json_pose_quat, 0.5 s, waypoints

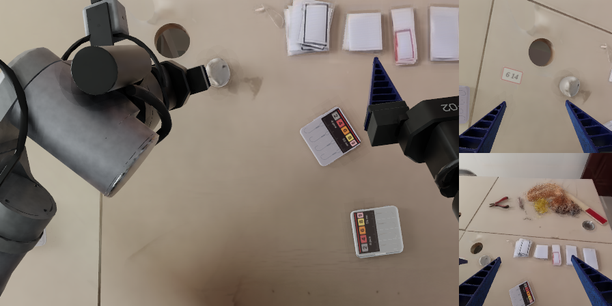R 442 -212 246, 82 13 -56, 15 -99 -2, 103. L 445 75 61, 32 -11 -94, 26 -94 20, 88. Camera 320 -14 721, 6 -1 -100, 1 -100 1
{"right": {"position": [0.442, -0.212, 0.246], "rotation": [0.043, -0.882, -0.061, -0.466], "gripper": 0.103}, "left": {"position": [0.445, 0.075, 0.061], "rotation": [0.081, 0.974, 0.147, 0.153], "gripper": 0.088}}

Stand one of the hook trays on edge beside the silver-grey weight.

{"left": {"position": [0.421, 0.168, 0.061], "rotation": [0.114, 0.857, 0.503, 0.009]}}
